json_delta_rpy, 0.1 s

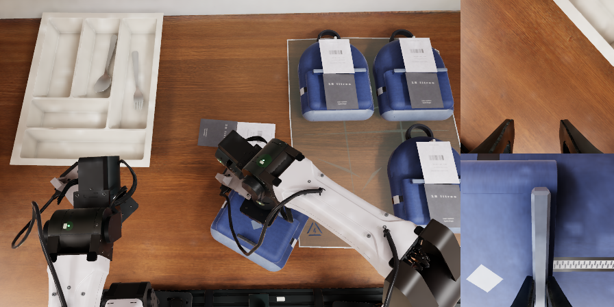R 214 2 115, -4 -5 -100, 89 -45 -1, 9. L 185 313 169, 27 30 -91, 75 -66 1, 32. Camera 59 55 896, 32 3 -95, 5 -100 -2

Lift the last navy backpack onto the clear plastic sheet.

{"right": {"position": {"x": 0.7, "y": -13.5, "z": -0.1}, "rotation": {"roll": 0.1, "pitch": 0.0, "yaw": 1.7}, "grip": 0.00}, "left": {"grip": 0.34}}
